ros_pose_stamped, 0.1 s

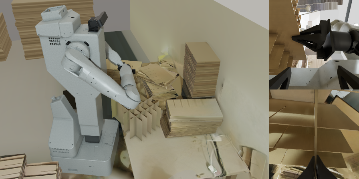R 294 167 240, 9 11 -99, -77 63 0, 2. L 248 273 291, 28 -96 -1, 0 -1 100, 71. Camera 514 -1540 1420, -8 82 -56, 99 10 0
right_pose: {position: {x: 0.2944, y: 0.1665, z: 0.2405}, orientation: {x: -0.426, y: 0.902, z: 0.031, w: 0.065}}
right_gripper: {position: 0.0020}
left_pose: {position: {x: 0.2485, y: 0.2726, z: 0.2905}, orientation: {x: 0.703, y: 0.099, z: 0.100, w: 0.698}}
left_gripper: {position: 0.0711}

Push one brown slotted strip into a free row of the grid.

right_pose: {position: {x: 0.2918, y: 0.1655, z: 0.2106}, orientation: {x: -0.427, y: 0.902, z: 0.030, w: 0.059}}
right_gripper: {position: 0.0000}
left_pose: {position: {x: 0.2484, y: 0.2726, z: 0.2904}, orientation: {x: 0.703, y: 0.098, z: 0.099, w: 0.697}}
left_gripper: {position: 0.0715}
